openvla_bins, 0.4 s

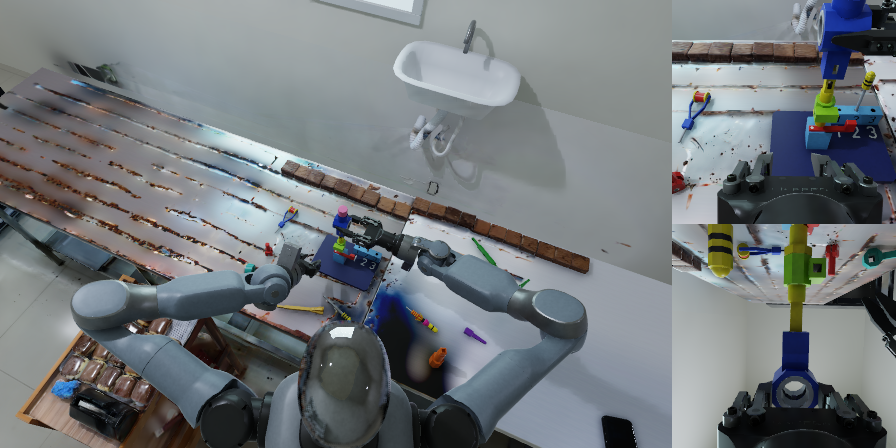R 16 -6 1218, -90 -36 23, -43 75 -51, 44. L -71 106 1255, 29 -12 95, 91 36 -23, 43. Camera 1229, 2 -56 -83

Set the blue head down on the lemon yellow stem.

128 129 129 128 128 128 76 128 128 128 128 128 128 108
